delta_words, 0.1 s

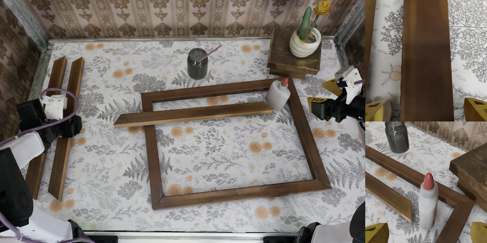R 353 661 393, -59 44 68, 75 0 66, 62. L -414 829 396, -2 79 62, 100 0 2, 54. Camera 855, -3 90 43, 100 3 0

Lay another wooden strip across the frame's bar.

R right 0 open 1 L right 0 tipaway 0 close 4
